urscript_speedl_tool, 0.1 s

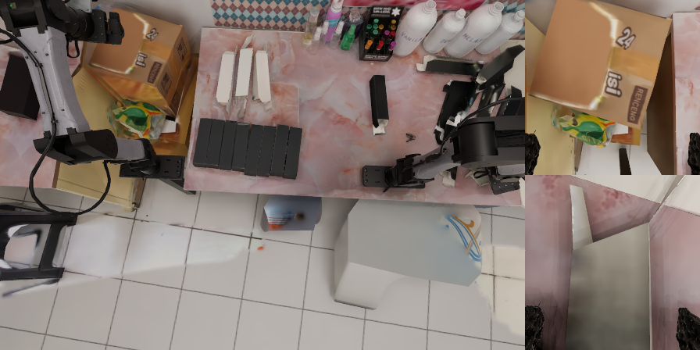R 762 958 198, 51 85 14, 26 0 -97, 84. L -401 658 498, 1 87 50, 100 2 -5, 94. Camera 987, 0 98 19, 100 0 0

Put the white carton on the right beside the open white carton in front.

speedl(in_tool([-0.010, 0.000, 0.009, 0.00, 0.00, 0.00]), a=5) # right
rq_move(27) # right
speedl(in_tool([0.000, 0.000, 0.000, 0.00, 0.00, 0.00]), a=5) # left
rq_move(0) # left
